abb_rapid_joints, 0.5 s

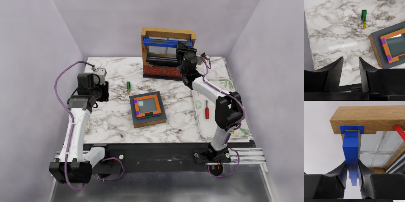R joints 23 105 80 28 30 89, 549 -126 329, 99 -12 3, 3 0 -100, 21. L joints -1 60 65 -46 6 5, 287 291 235, 74 -11 -67, -15 -99 -1, 39. Camera -167 47 949, 50 -1 -87, -2 -100 0
T_ROB_R: MoveAbsJ [23.5,105.2,79.7,28.2,30.2,88.7], vmax, fine, tool0;
T_ROB_R: g_MoveTo 21.4;
T_ROB_L: MoveAbsJ [-0.7,60.1,64.9,-46.3,6.0,5.3], vmax, fine, tool0;
T_ROB_L: g_MoveTo 38.6;

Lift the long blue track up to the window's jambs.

T_ROB_R: MoveAbsJ [22.8,106.2,81.2,27.5,29.6,88.9], vmax, fine, tool0;
T_ROB_R: g_MoveTo 0.0;
T_ROB_L: g_MoveTo 38.7;
